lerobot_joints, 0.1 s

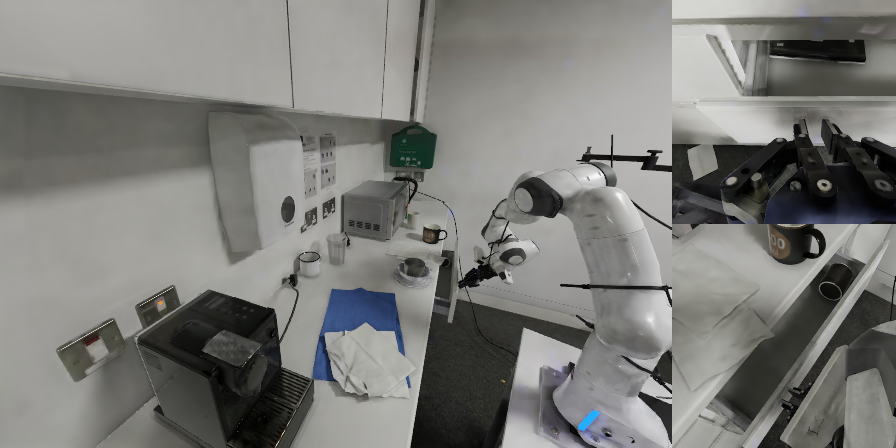R joints -17 30 -34 -130 93 128 40, 426 -362 -89, 65 18 -74, 27 -96 0, 22. Camera 228 782 606, 60 -71 -36, -76 -65 0
{"j1.pos": -17.1, "j2.pos": 29.8, "j3.pos": -34.4, "j4.pos": -129.9, "j5.pos": 93.0, "j6.pos": 127.5, "j7.pos": 39.6, "grip.pos": 25}

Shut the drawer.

{"j1.pos": -14.0, "j2.pos": 31.5, "j3.pos": -32.1, "j4.pos": -126.1, "j5.pos": 94.8, "j6.pos": 130.7, "j7.pos": 44.7, "grip.pos": 25}
